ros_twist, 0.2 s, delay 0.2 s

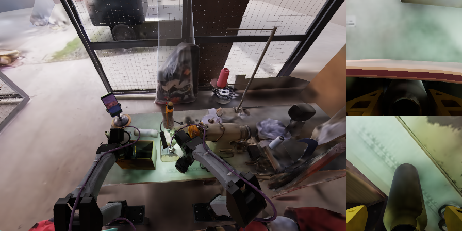R 219 -97 448, 7 9 -99, 77 -64 -1, 70. L 309 232 458, 46 1 -89, -1 -100 -2, 38. Camera -59 -34 1196, 64 -1 -77, -3 -100 -2

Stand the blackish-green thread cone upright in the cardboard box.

right_twist: {linear: {x: 0.000, y: 0.000, z: 0.000}, angular: {x: 0.00, y: 0.00, z: 0.00}}
right_gripper: {position: 0.070}
left_twist: {linear: {x: 0.000, y: 0.000, z: 0.000}, angular: {x: 0.00, y: 0.00, z: 0.00}}
left_gripper: {position: 0.000}
